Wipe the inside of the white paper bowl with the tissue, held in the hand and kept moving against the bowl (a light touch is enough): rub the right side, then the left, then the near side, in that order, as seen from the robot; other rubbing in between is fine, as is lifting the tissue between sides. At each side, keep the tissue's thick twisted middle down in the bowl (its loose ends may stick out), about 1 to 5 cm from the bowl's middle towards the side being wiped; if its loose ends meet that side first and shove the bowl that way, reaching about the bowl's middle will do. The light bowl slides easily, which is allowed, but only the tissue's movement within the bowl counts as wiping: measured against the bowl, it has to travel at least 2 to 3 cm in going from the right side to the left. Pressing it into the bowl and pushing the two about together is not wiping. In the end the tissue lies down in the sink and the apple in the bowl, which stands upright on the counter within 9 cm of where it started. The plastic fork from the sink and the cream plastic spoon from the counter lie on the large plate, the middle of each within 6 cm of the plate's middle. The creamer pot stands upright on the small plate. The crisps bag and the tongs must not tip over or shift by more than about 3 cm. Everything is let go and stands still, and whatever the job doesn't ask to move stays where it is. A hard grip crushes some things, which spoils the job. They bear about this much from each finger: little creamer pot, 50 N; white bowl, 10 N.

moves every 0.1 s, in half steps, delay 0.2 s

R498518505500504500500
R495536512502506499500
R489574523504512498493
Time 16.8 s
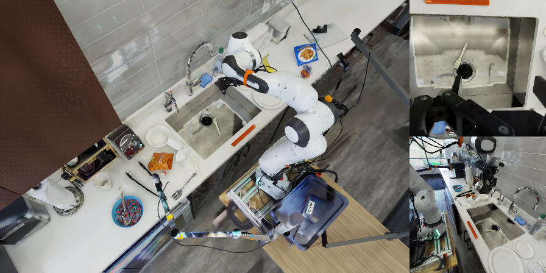C563 R534793466495599488428488431088e603716373

R485604532504520496493
R482638540505526493489
R479660547505530493494
R479670551507530492489
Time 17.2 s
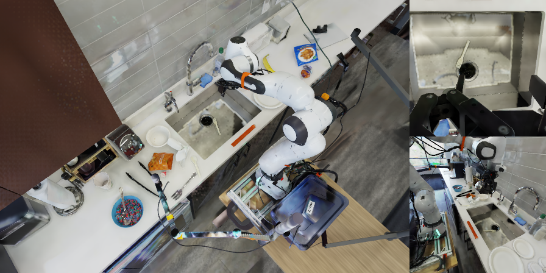C563 R533803469495599490425490435079e600716376

R478674554507532492494
R478672554507532492489
R479672556508532494494
R480672555508532494487
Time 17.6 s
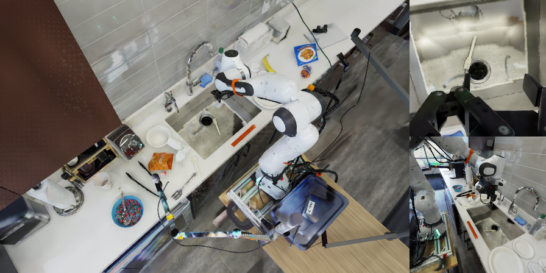C563 R529828475497600493416493446068e592717386

R480672553508534494493
R481674547506530495488
R480676544507528496494
R481678539505520497489
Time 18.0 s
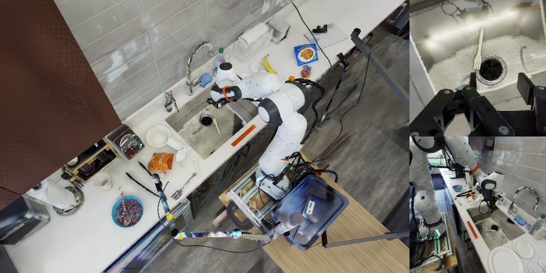C563 R527854482499600497409498458054e579721400

R480680535502514499493
R480682528500508500489
R481684525499506503494
R484676522
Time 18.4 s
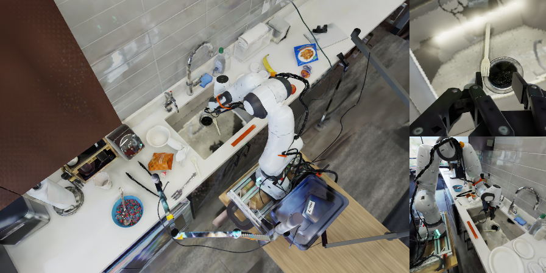C563 R526880485501600500406501466041e567732414

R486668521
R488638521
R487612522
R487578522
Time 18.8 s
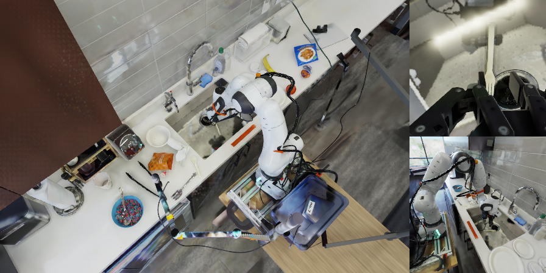C563 R526905485502600500405501468036e557746427

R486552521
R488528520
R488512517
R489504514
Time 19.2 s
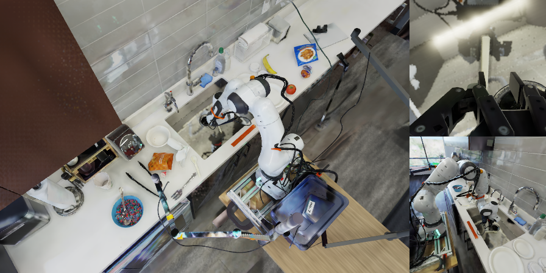C563 R525917485502600499405502468036e554756433

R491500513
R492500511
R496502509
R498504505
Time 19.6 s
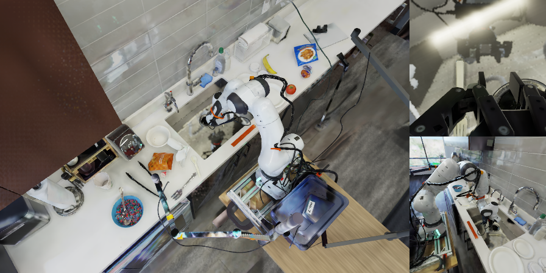C563 R525918486501600500405501468036e553758434

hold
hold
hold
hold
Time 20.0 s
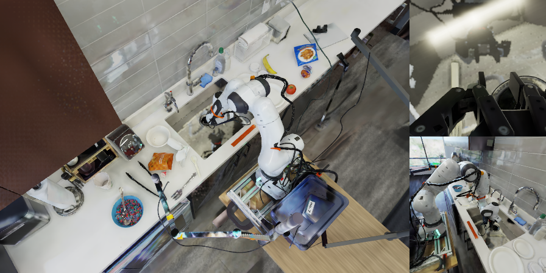C563 R524919488500600500405500468036e554758435

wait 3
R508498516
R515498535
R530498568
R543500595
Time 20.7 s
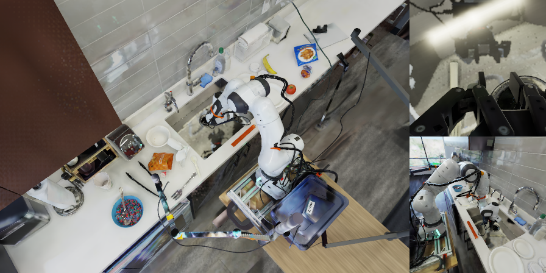C563 R524919488499600500405499468036e554759436

R547502597
R545504589
R532506564496498496500
R522506543496498496500
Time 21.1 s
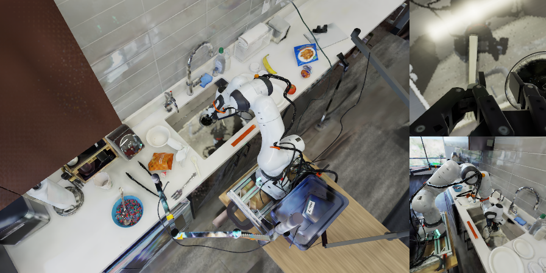C563 R528918499498600502405499469036e558760439

R510506520495496494500
R505504506495496494500
R506502499495496494500
R507502496496498493500
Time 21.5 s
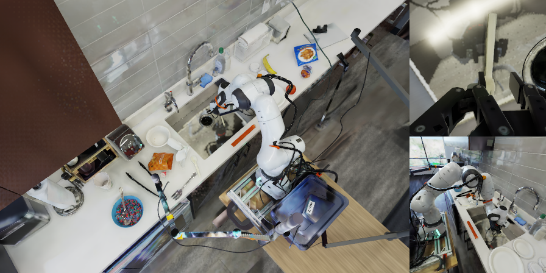C563 R531918508498600502405498469036e561763442

R509500496496498493500
R509500496496498493500
R508500498497498495500
R504500500
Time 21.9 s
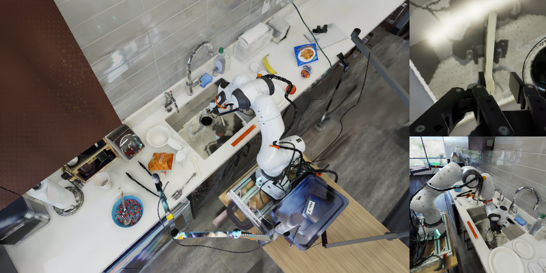C563 R532919508498600501405498469036e560764442

hold
hold
hold
hold
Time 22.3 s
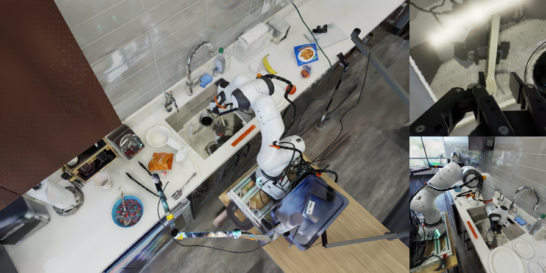C563 R532919508500600500406500467036e560764442

hold
hold
hold
hold
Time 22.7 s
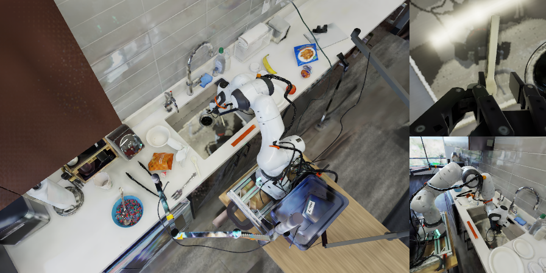C563 R532919508500600500405500468036e560764442

R503516501500502500500
R504536503500506500500
R504552503500506500500
R502562504
R501556506
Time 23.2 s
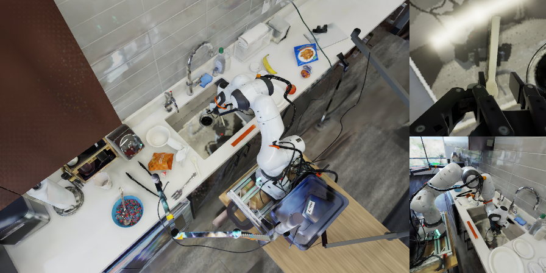C563 R533921508501600499405500469036e560765443

R498546510
R495532512504502504500
R494522514506502504500
R493512513504502504500
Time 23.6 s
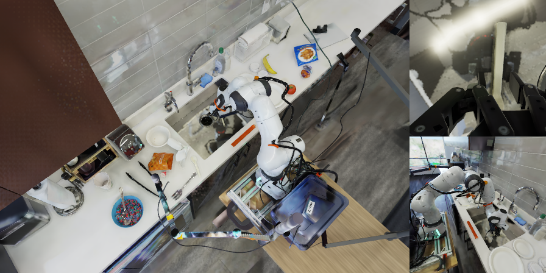C563 R534928507502600497405501470036e558771444

R500500500500500500500
R500500500
hold
hold
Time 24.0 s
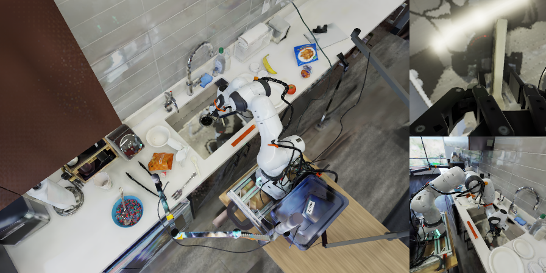C563 R533929507502600498405501470036e558772445

R500500500501500502500
R499500503504502504500
R499500503504502504464
R499500503504502504464
R498496501504502504467
R500498500504502504477
R500498500504502504487
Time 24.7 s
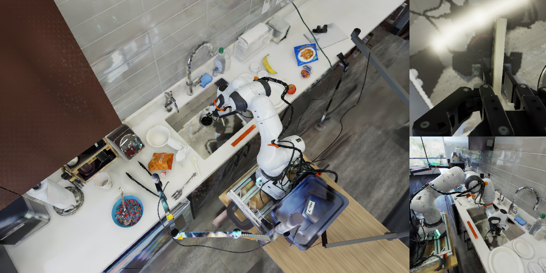C563 R533929507502600498405501470018e558772445

R500498500504502504488
R500498500504502504488
R500498500504502504488
hold
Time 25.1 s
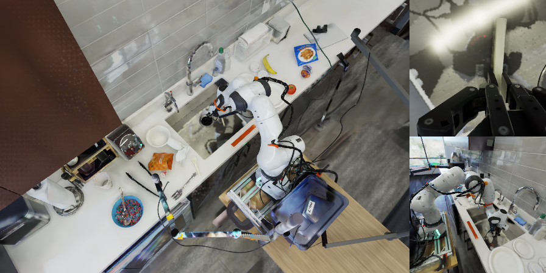C563 R533929508502600498405501470012e558772445

R500498496
R502498495
R501498493
R501498493
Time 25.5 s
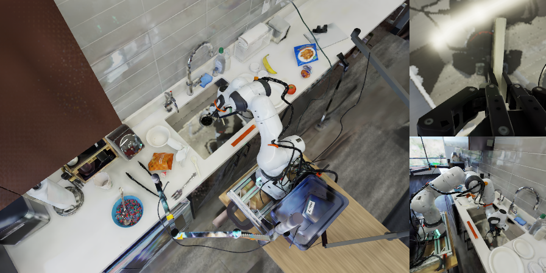C563 R533929508501600501404501471011e558772445

R499498494
R500482496
R498464496
R499444498
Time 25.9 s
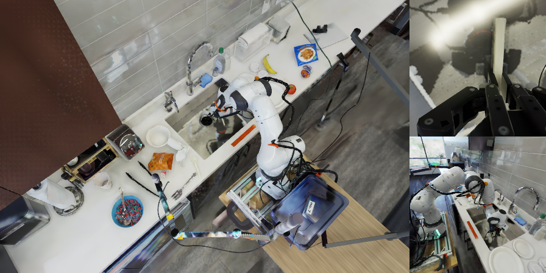C563 R533929508500600501404500471011e559771445

R497428499
R497432499
R500440496
R503460492495498498490
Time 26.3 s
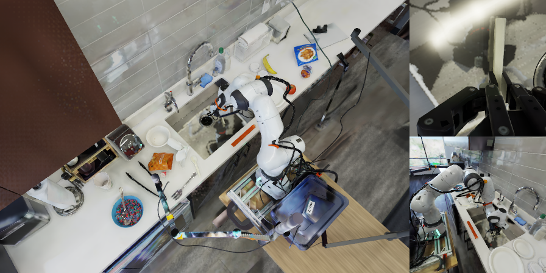C563 R533924508499600502404500472011e560768444

R503476492494498496490
R503486492494498496490
R502490495494498496490
R501490497
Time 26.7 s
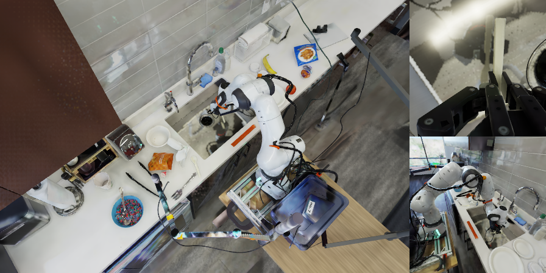C563 R533919508499600502404499472011e561763442

R501490497
R499490503
R500492504
R499496507
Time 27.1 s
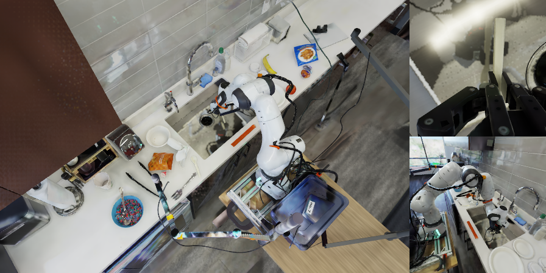C563 R533918507499600500404499472011e561763442

R499500507
R498504505
R497506504
R499506503
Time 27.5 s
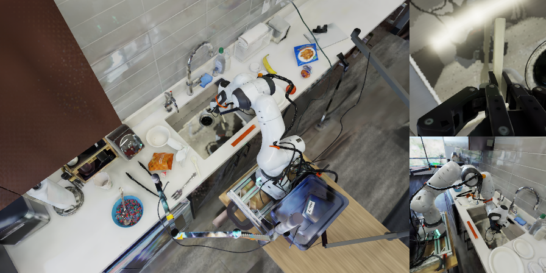C563 R533917507500600499404500471011e561762441

R499506503
R499506503
R499506503
R499506503
R501506502
R500504500
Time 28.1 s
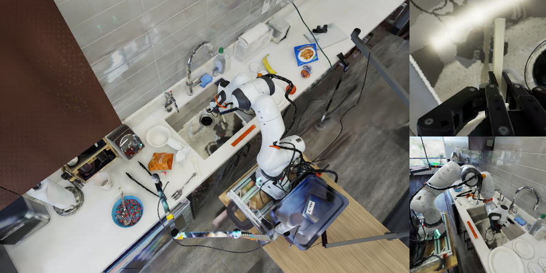C563 R533917507500600499404500471011e560762441

hold
hold
hold
hold
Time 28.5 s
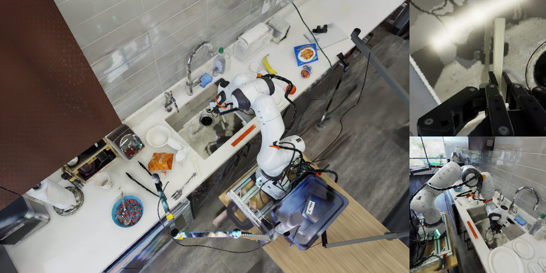C563 R533918507500600499404500471011e560762441

R510482502
R520464504
R544426507
R564390508
R588352501
R602326493
R618320490
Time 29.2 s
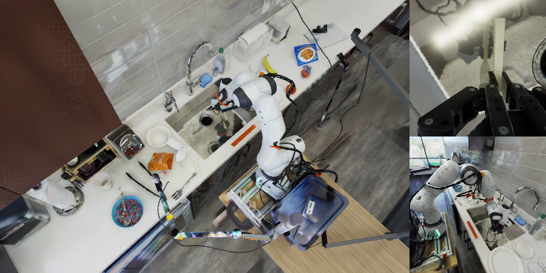C563 R538911512501600501404501471011e563758440

R627324485
R643346486
R654368490
R669402498
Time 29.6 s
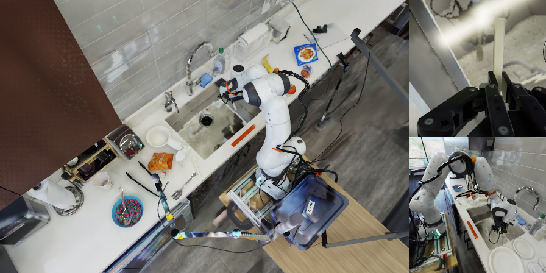C563 R554887516500600500404500472011e573743433

R677426505
R682456511
R683478516
R677496523
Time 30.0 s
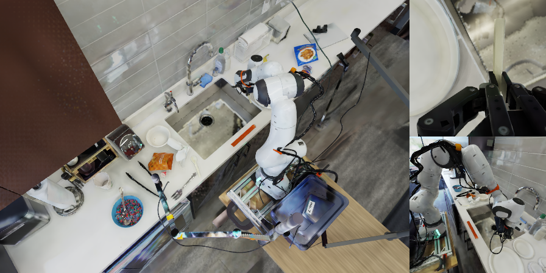C563 R579872520500600500404500472011e584734427

R670510531
R647530534
R625548535
R581562528
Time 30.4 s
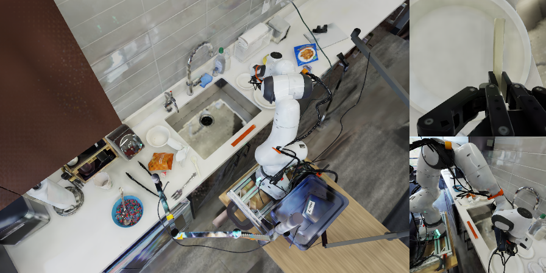C563 R606870523500600500404500471011e592735429

R548568520
R520560517
R505550515
R503534514
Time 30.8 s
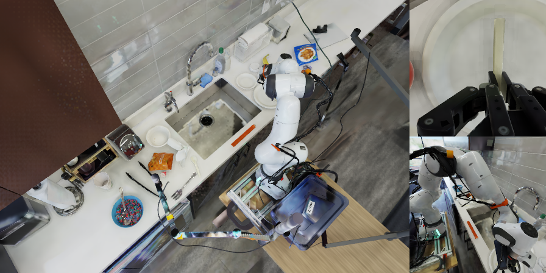C563 R620878526500600498404500471011e597740435

R503524514
R505514513507500501490
R504508512507500501490
R505504511507500501490
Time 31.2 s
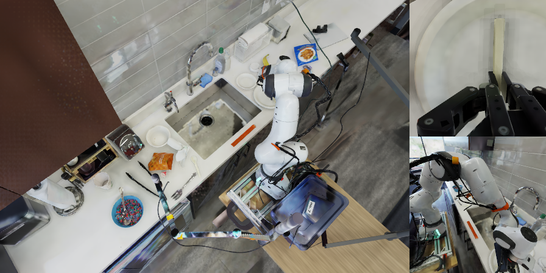C563 R620883526500600497404499471011e597744438

R504502509
R504504509504502500519
R504504507504502500519
R504504504504502500518
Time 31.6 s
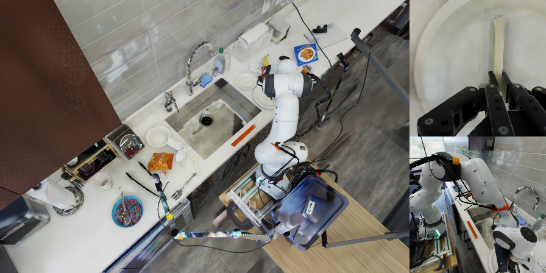C563 R620883527500600498404500470011e597744439

R504504503503502501509
R504502498
R501502497
hold
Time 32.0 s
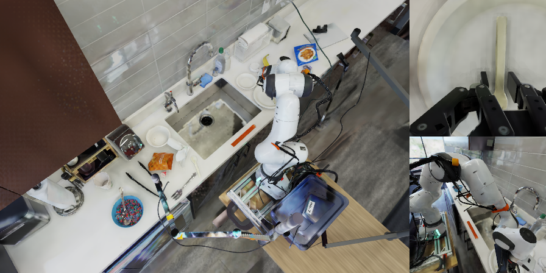C563 R620884528500600500404500471030e598745439

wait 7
R501480497
R498458496
R478436479502492499500
R455418460501486497500
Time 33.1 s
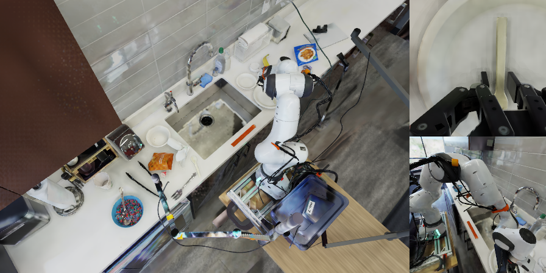C563 R620884528499600500404499471029e598744438

R415416420503462496500
R382420389504442496500
R359432367506428495507
R353442355508424494507
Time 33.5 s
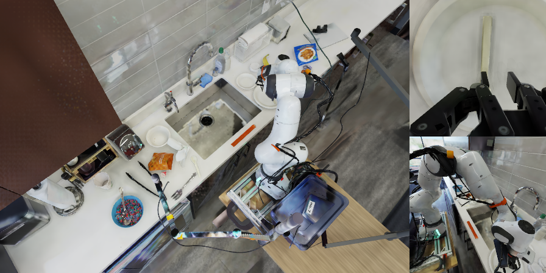C563 R614876525500600502407501462029e596738432

R355448349510424493507
R359450349510424493500
R363450352509424491505
R365450357511426490500
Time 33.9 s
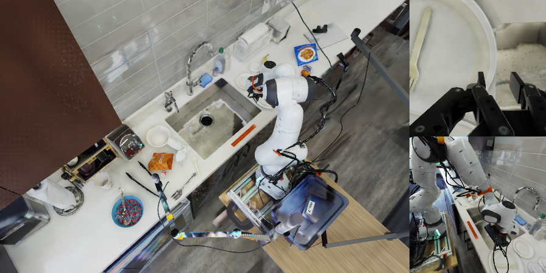C563 R591870508502600506427505432038e591727417

R367450361511426490500
R366450363510426488500
R368450367510426488505
R367450370512428487505
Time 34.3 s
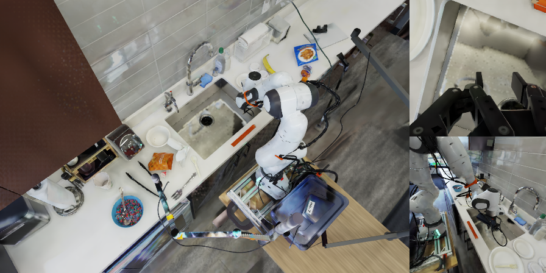C563 R568865488503599511458511410041e589720401

R369452373511428486506
R372454374510430484500
R373454376509432482500
R375454377508432480500
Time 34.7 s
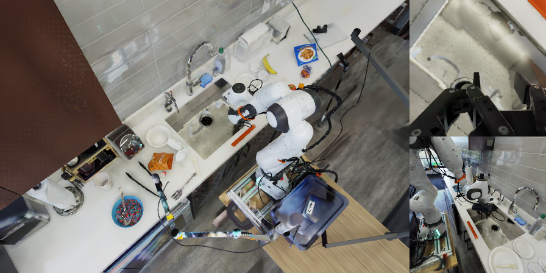C563 R545860469503599517496517401048e588717387

R377454380509432478505
R376454383508432476505
R375454388509432473506
R369452396509432473500
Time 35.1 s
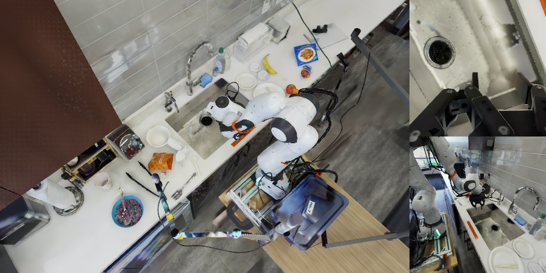C563 R523856449503598522533520407052e588716378

R364452398508430471500
R358456399505430470500
R353464399506426468506
R349472399504422464506
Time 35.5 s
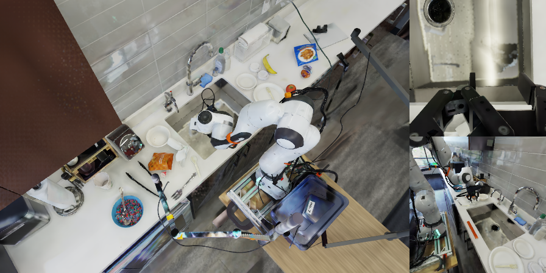C563 R506851432505596528561519423056e587717374

R353490408503424462507
R355504416503426462500
R381534446501450470500
R405558472499472480500
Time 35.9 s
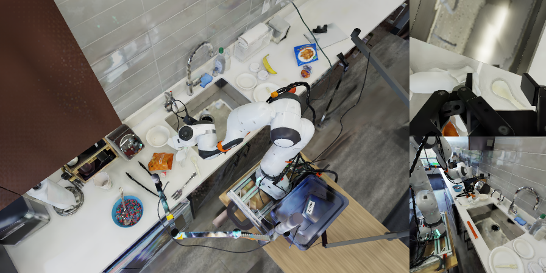C563 R483845413506594535590510458064e578718378

R441576507499488485500
R468582530501498488500
R483568533503502492500
R488550529503504496500
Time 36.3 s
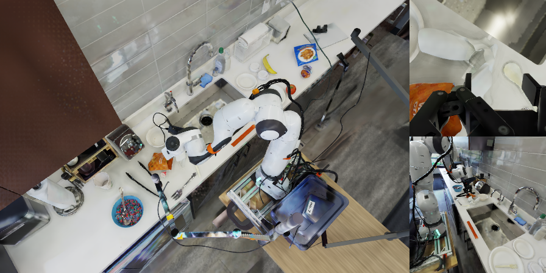C563 R471851406506593535597503476065e565722386

R485524519
R482506513
R482496509506504504500
R482494509506504504500
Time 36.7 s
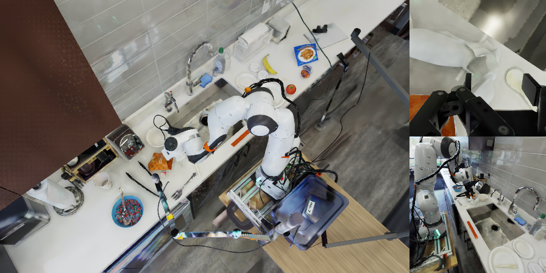C563 R471862409511593534597498476065e558727392

R484494508505502502500
R488496508
R494500505
R498502505
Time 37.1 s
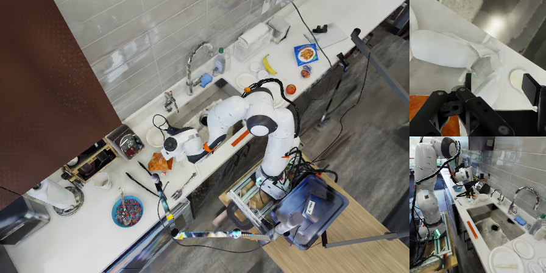C563 R470861410509593535597500475065e558727392

R502502504
R504500503
R505498502
R504496500
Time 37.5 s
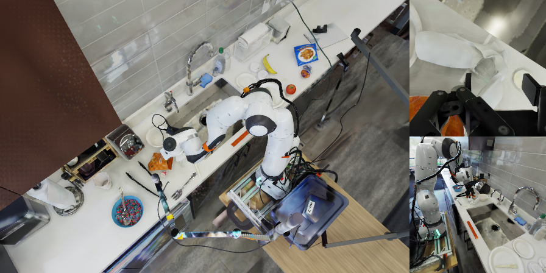C563 R469861410509593536597500475065e557727393

R503496501
R502498499
hold
hold
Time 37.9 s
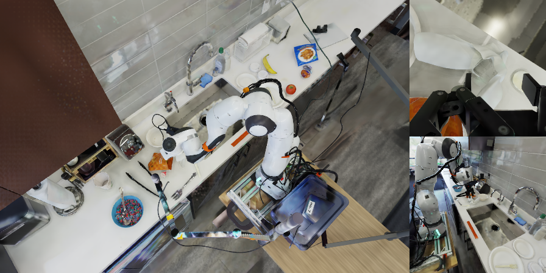C563 R469861410510593536597499475065e557728393

R504514507
R507530514
R509550522
R509568527
R506572521
R501572515494500505500
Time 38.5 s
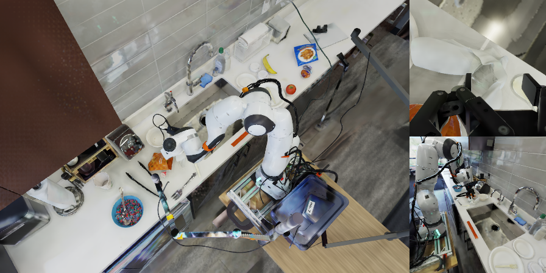C563 R470864413511592538597499475065e555729394

R496558509494500505500
R493544504495500507500
R491530500496500506500
R488522499496498506500
